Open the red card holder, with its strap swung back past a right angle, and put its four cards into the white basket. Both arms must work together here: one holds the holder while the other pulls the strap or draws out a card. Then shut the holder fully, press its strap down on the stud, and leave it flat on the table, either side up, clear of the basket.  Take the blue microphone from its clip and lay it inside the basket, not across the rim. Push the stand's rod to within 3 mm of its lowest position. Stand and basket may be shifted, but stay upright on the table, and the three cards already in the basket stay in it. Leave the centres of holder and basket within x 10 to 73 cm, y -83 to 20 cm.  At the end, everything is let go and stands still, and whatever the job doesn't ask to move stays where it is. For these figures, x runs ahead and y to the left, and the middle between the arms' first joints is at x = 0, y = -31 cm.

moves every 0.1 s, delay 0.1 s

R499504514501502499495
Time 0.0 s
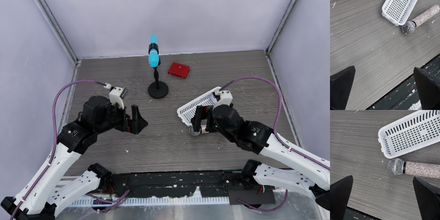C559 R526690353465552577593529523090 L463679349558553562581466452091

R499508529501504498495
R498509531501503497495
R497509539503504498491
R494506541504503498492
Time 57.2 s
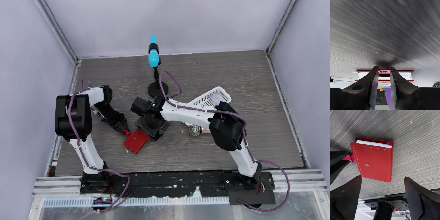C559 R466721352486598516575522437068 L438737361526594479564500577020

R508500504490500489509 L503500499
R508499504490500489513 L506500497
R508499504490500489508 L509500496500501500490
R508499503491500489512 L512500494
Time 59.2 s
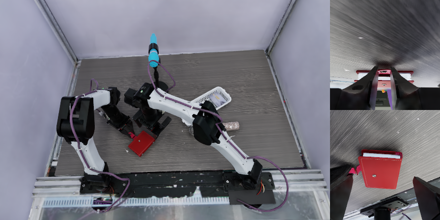C559 R469722355505600502577497436090 L445737358524595479566500575020

hold
hold
R502506508498501499500
R505513515497502497500
R506522516496502496500
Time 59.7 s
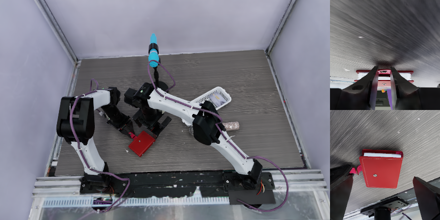C559 R468722357504600502576498436090 L445737358524595478566500575020

R508528513496502495500
R507527504497501496500
R502522499
R499515495
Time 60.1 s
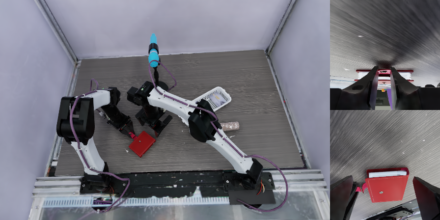C559 R471730361510599497574491434090 L445737358525594478566500575020

R495510493
R489504489
R487502484
R488502483
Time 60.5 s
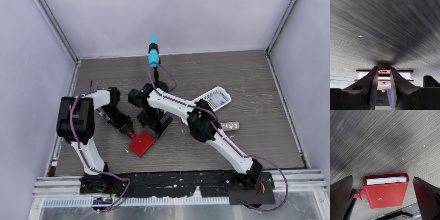C559 R470732360510599497574491434090 L445737358525594478566500575020

R490502481
R493502482499500500500
R497502485498501499500
R498499489
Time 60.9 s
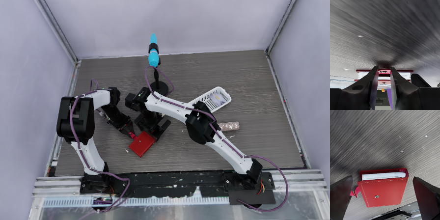C559 R469733356510599497576490435090 L445737358525594478566500575020

R500498489
R502498488499501498500
R504497486498501497500
R503495487
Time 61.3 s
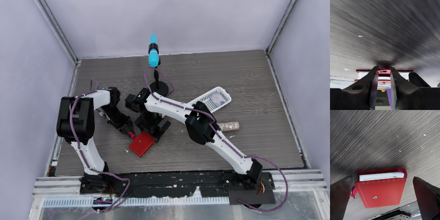C559 R469734355511599496575489435090 L445737358525594478566500575020

R502495488
R502495490
R502495491
R501495491
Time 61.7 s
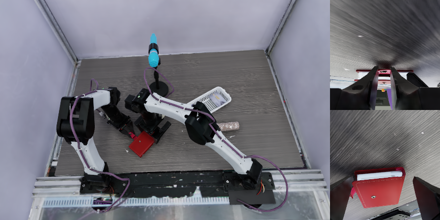C559 R469734355512599495575488435090 L445737358525594478566500575020

R501495491
R501495492
R501495494
R501494498
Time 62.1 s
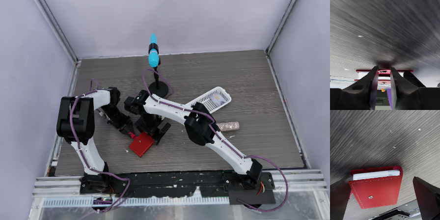C559 R469734353513599494574487434090 L445737358525594478566500575020

R501494499
R501494499
R501495499
R501497500
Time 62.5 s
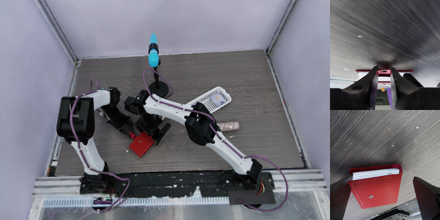C559 R469733352513599495574487434090 L446737358525594478566500575020

hold
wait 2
R502497499499500499500
R503494497498500498500
R505490495496500496500
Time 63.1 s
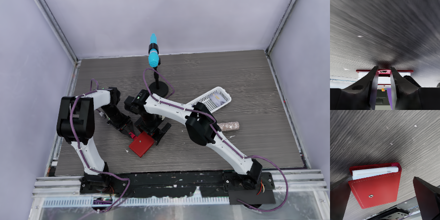C559 R469732352513599495574487434090 L446737358525594478566500575020

R507486493495500495500
R510487491496500496500
R513495490497500496500
R518498486498500497500
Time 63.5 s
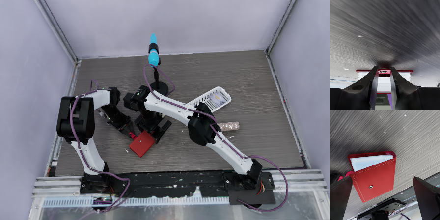C559 R470726351512599493574486434091 L446737358525594478566500575020

R523493481498499497500
R530494475499499497500
R533499472499499496500
R535509470500499496500
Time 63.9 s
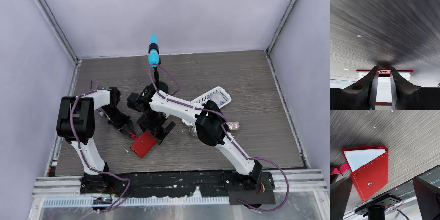C559 R475720347507600496574492433091 L446737358525594478567500575020

R536516469499499496500
R535524469499499495500
R534528470499499494500
R528531475499500495500
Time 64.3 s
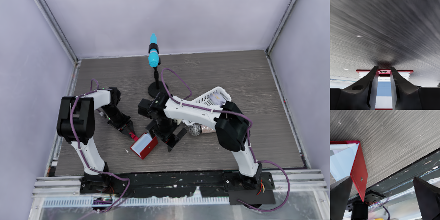C559 R488718336508600496575492435091 L446737358525594478567500575020

R521532481500501496500
R507523492
R495507501504502504500
R482491510505502506500
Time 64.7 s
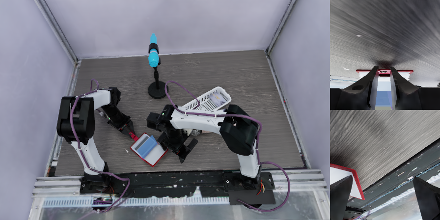C559 R497725328516598492575483436091 L446737358525594478567500575020

R478486513504502505500
R470486521503502503500
R464488527503501502500
R463499532
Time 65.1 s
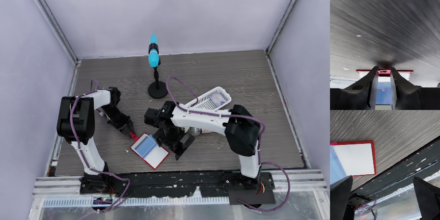C559 R488717332507600497576493435091 L446737358525594478567500575020

R466510533501501497500
R475514528500501496500
R479513529501501496500
R482512528501500497500
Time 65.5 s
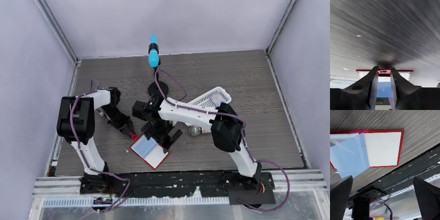C559 R478716338507600496575493434091 L446737358525594478567500575020

R482511528
R487514525501500497500
R490515522501500496500
R492515520501500497500
